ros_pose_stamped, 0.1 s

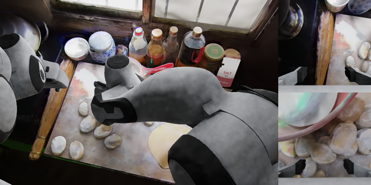R 412 173 57, -12 3 -99, -21 -98 -1, 78. L 401 455 132, 0 0 -100, 17 -99 0, 78. Camera 85 23 889, 44 9 -89, 20 -98 0
right_pose: {position: {x: 0.4119, y: 0.1727, z: 0.0574}, orientation: {x: -0.993, y: 0.104, z: 0.062, w: 0.010}}
right_gripper: {position: 0.0780}
left_pose: {position: {x: 0.4009, y: 0.4552, z: 0.1322}, orientation: {x: 0.996, y: 0.086, z: 0.001, w: 0.002}}
left_gripper: {position: 0.0780}

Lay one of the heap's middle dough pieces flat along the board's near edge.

right_pose: {position: {x: 0.4125, y: 0.1778, z: 0.0444}, orientation: {x: -0.993, y: 0.107, z: 0.059, w: 0.009}}
